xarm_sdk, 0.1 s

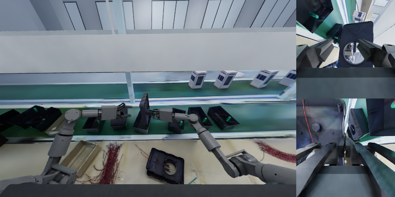R 645 10 293, 35 91 -24, -33 -13 -94, 3. L 611 146 358, 39 -85 -35, 41 -17 90, 58. Base. Camera 105 1 901, 77 1 -64, 0 -100 -1
right.set_servo_cartesian([645.4, 10.0, 293.5, -104.6, 14.6, -24.7])
right.set_gripper_position(33)
left.set_servo_cartesian([610.6, 146.3, 358.3, 111.1, 16.4, 30.7])
left.set_gripper_position(666)
base.move(0.0, 0.0, 0.0)

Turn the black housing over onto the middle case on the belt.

right.set_servo_cartesian([665.9, 21.0, 297.2, -101.3, 21.7, -25.3])
right.set_gripper_position(0)
left.set_servo_cartesian([606.8, 124.2, 362.8, 106.9, 21.9, 28.4])
left.set_gripper_position(691)
base.move(-0.1, 0.0, 0.0)
